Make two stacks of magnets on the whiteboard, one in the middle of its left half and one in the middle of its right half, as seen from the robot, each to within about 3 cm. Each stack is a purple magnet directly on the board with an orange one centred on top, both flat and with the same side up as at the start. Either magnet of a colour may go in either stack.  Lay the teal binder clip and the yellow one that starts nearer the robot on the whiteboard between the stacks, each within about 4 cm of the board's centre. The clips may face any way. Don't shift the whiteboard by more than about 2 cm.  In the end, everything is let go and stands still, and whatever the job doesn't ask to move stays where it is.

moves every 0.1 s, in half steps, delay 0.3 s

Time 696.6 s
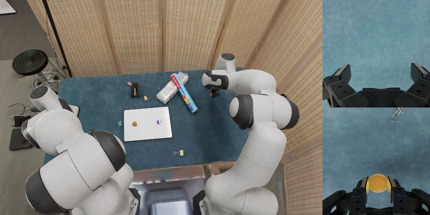C559 R585758433500600500500500400027e586637330 L387731354501600500497500400085e456611275

R447472472
R444482469
R443490470
R441496468
R443500470
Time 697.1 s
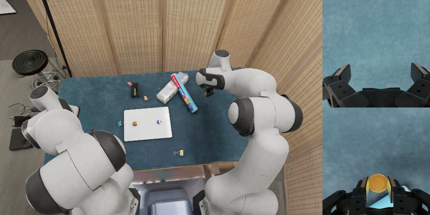C559 R573748426500600500500500400027e582629322 L387731354501600500497500400085e456611275

R441500468
R443500470
R443500470
R441500471
R440500470
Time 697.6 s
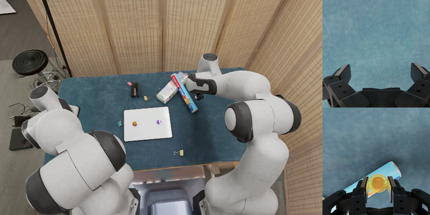C559 R557748418500600500500500400027e577625317 L387731354501600500497500400085e456611275

R440500470
R443500470
R443498470
R443498470
R441500468
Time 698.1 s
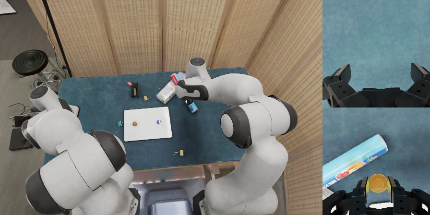C559 R541748410500600500500500400027e572623314 L387731354501600500497500400085e456611275

R443500470
R441500471
R441498471
R441500471
R444506471
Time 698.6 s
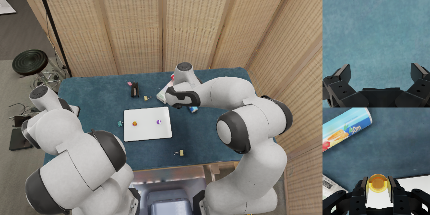C559 R526747402500600499500499400027e568622311 L387731354501600500497500400085e456611275

R444510471
R445520473
R447528475
R455536481
R463536484
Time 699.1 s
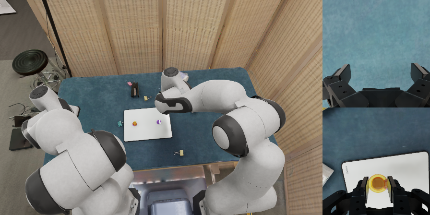C559 R510749394500600499500499400027e564622310 L387731354501600500497500400085e456611275

R474530491
R485526497
R490524501
R492524499
R492520499
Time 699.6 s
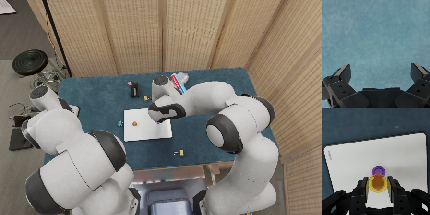C559 R501757389500600499500499400027e560625314 L387731354501600500497500400085e456611275

R493512501
R497512503
R497514503
R497518503
R497516503
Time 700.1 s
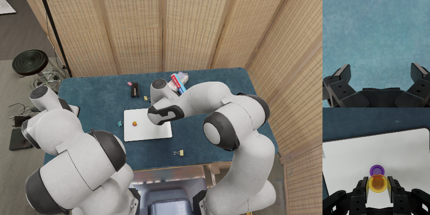C559 R499761388500600499500499400027e558627317 L387731354501600500497500400085e456611275

R498508504
hold
hold
hold
hold
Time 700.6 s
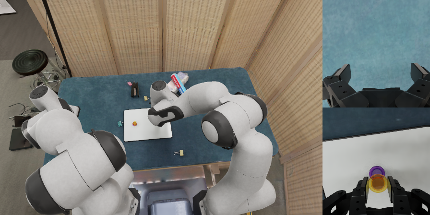C559 R498764388500600500500500400027e558628318 L387731354501600500497500400085e456611275

R500514500
R500524500497500500490
R500522500
R500514503
R501510502
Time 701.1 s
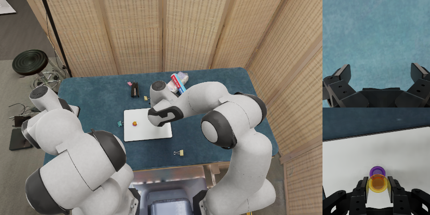C559 R499766388501600499500499400027e557629319 L387731354501600500497500400085e456611275

R500516500
R500516500
R500512500
R500510503
R498510501
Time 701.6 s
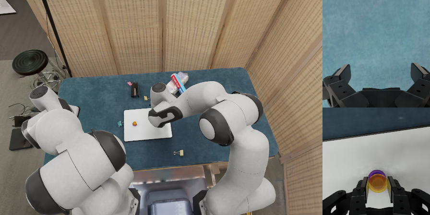C559 R499770388500600498500498400027e556631322 L387731354501600500497500400085e456611275

R498508501
R500504500503500500514
R501502502503500500511
R500502500500500500511
hold
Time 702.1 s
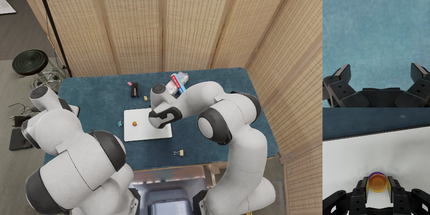C559 R499772388500600499500499400027e556633323 L387731354501600500497500400085e456611275

hold
hold
hold
hold
hold
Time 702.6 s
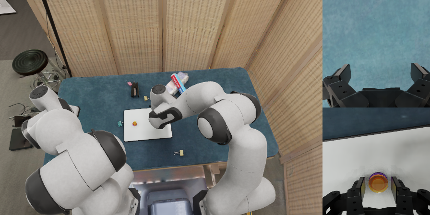C559 R499773388501600499500499400038e556632322 L387731354501600500497500400085e456611275

R502490499
R503480497
R511464485
R518458474
R529458460
R535464452
R540474445500500500504
R538480443
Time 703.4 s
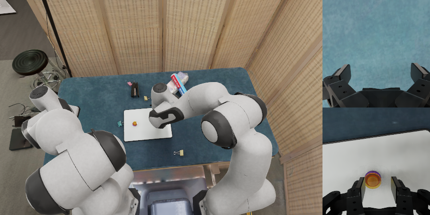C559 R501766385500600499500499400038e558628317 L387731354501600500497500400085e456611275

R540488442501498502506
R542492441
R542498441501500502505
R540500442
R540498442500500500505
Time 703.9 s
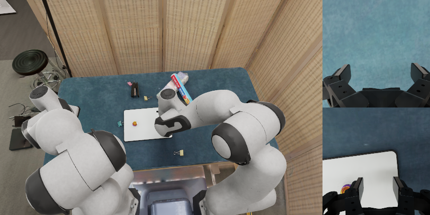C559 R510760371500600499501499400044e562619304 L387731354501600500497500400085e456611275

R541498444
R540498442
R540502442501498502500
R538504446
R532506454
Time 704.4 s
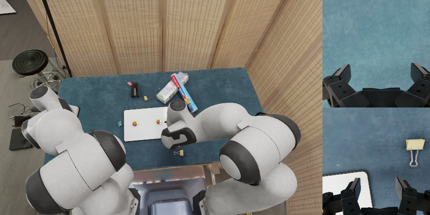C559 R521760356501600498501498400051e564614290 L387731354501600500497500400085e456611275

R523504465
R518506472
R515506477
R514508480
R511504485
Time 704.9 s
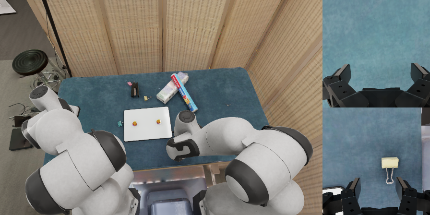C559 R529761344500600499501499400051e565612280 L387731354501600500497500400085e456611275

R509502489
R508504491
R508510491
R508512491
R505512493
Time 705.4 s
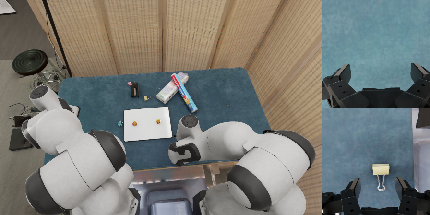C559 R532763340500600499501499400051e565612277 L387731354501600500497500400085e456611275

R503506497
hold
hold
hold
R500508500
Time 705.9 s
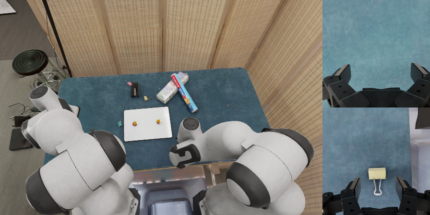C559 R533765339500600499501499400051e565612279 L387731354501600500497500400085e456611275

R500518500502498499500
R500532500
R501536502
R501532502
R500526503
R500518503
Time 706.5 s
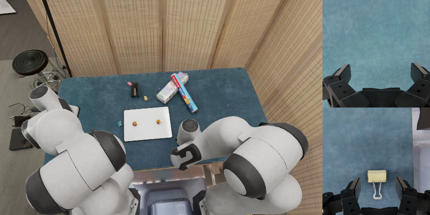C559 R533769338500600499502499400051e565613285 L387731354501600500497500400085e456611275

R500514503
R498508501
R497504500
R497500500500500500460
R498498501500500500460
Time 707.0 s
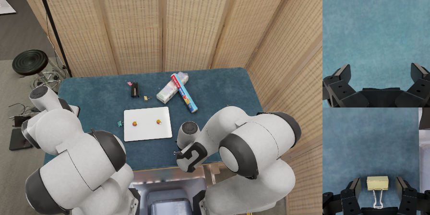C559 R533775339500600499502499400051e565615295 L387731354501600500497500400085e456611275

R500498500500500500460
R500496500500500500461
R500490500500500500470
R500486500500500500471
R502472499500500500471
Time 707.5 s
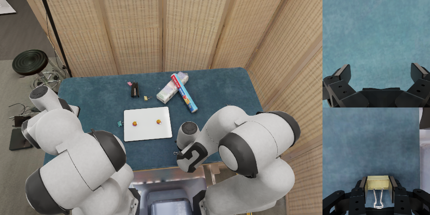C559 R533775339500600499502499400030e565615295 L387731354501600500497500400085e456611275

R502462499
R502462499
R500472497
R500490497
hold
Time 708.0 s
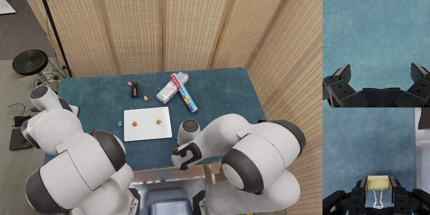C559 R533769339500600500502500400029e564613286 L387731354501600500497500400085e456611275

hold
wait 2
R491488508
R480474514
R464468528500498500490
R455474536499496498490
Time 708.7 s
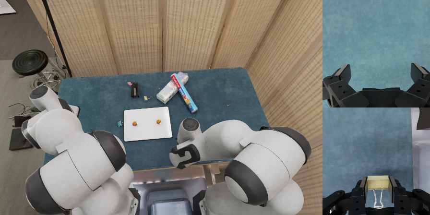C559 R533766339500600500502500400029e564612280 L387731354501600500497500400085e456611275

R450488543
R451494544499498498490
R451496544
R450496543500498500490
R450498543
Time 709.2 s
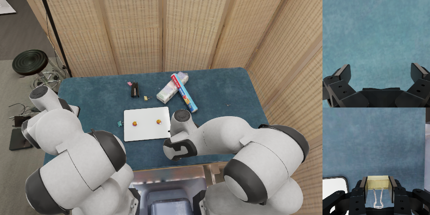C559 R523760347500600499505499400029e564613282 L387731354501600500497500400085e456611275

R451500544500498500490
R450500543
R448500544499498498490
R448500544
R450500546500498500490
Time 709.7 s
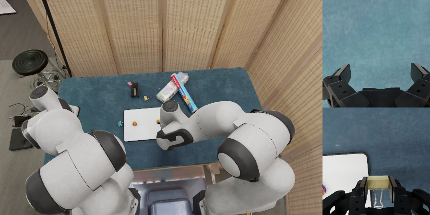C559 R510760358500600500507500400029e562616295 L387731354501600500497500400085e456611275

R451504544502496499490
R451508542
R450516543
R451520544500498500490
R472514526
